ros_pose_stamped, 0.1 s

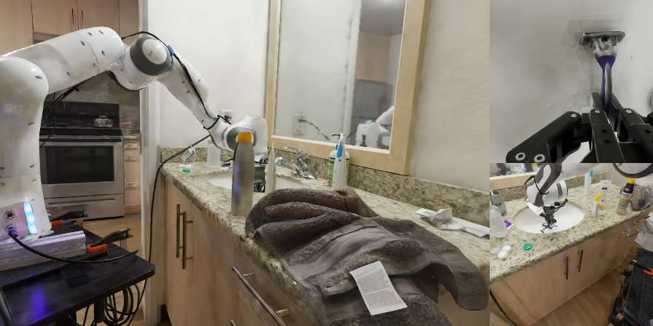R 717 -185 -111, 5 -1 -100, 90 -43 4, 11. Camera -217 -814 224, 80 59 -15, 60 -80 4
pose: {position: {x: 0.7171, y: -0.1849, z: -0.1111}, orientation: {x: 0.845, y: 0.535, z: 0.017, w: 0.016}}
gripper: {position: 0.0111}

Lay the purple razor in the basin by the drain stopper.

pose: {position: {x: 0.7215, y: -0.1928, z: -0.1226}, orientation: {x: 0.849, y: 0.527, z: 0.015, w: 0.020}}
gripper: {position: 0.0000}
